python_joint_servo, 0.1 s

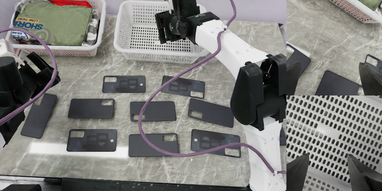R joints 22 136 119 -25 1 0, 575 -81 100, 69 27 -67, 35 -94 -1, 58. L joints -1 65 39 -4 -10 -28, 346 315 159, 85 17 -50, 37 -87 34, 85. Camera 9 12 702, 46 0 -89, 1 -100 0
right.servo_j([0.377, 2.380, 2.069, -0.441, 0.013, 0.006])
right.gripper.move(0.058)
left.servo_j([-0.009, 1.127, 0.672, -0.068, -0.172, -0.495])
left.gripper.move(0.085)

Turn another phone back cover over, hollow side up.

right.servo_j([0.375, 2.198, 1.895, -0.329, 0.011, 0.006])
left.servo_j([-0.119, 1.237, 0.769, -0.079, -0.061, -0.371])
left.gripper.move(0.086)
